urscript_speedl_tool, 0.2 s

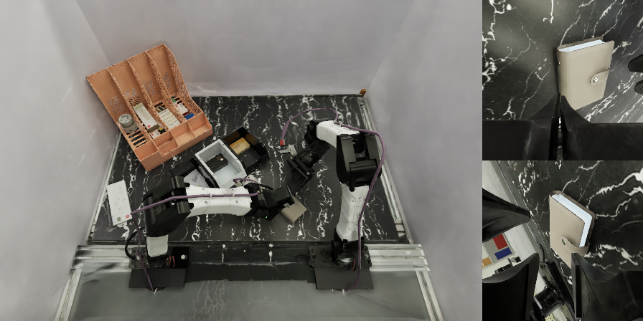R 180 894 417, -63 62 -46, 43 78 46, 37. L 105 904 339, 19 87 46, 70 -45 56, 0. Camera 962, -2 86 51, 100 2 0

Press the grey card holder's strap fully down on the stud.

speedl(in_tool([0.029, -0.005, -0.030, -0.09, 0.03, 0.00]), a=5) # right
rq_move(37) # right
speedl(in_tool([0.005, -0.009, -0.042, -0.03, -0.02, 0.00]), a=5) # left
rq_move(142) # left
